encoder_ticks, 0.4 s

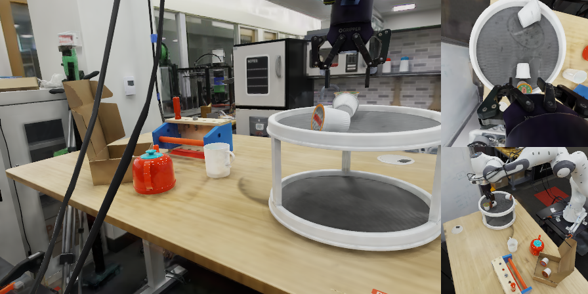R joints -10 36 -25 -72 12 102 -41, 623 -329 239, -10 0 -100, -11 99 1, 69. Camera -15 -446 288, 80 54 -26, 54 -84 -6
1933,2459,1769,1229,2188,3204,1576,69

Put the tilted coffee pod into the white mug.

1943,2457,1771,1159,2192,3282,1570,69
